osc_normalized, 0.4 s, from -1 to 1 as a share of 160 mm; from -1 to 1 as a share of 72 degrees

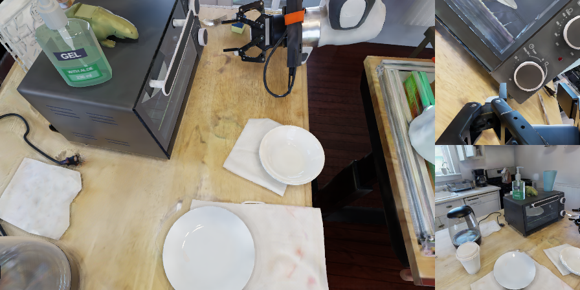R 522 -210 81, 98 -2 -21, 13 -71 69, 61. Camera 509 346 574, 2 -46 -89, -100 -7 1

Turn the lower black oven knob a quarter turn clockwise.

[0.003, 0.000, -0.002, 0.002, 0.002, -0.001, -0.37]
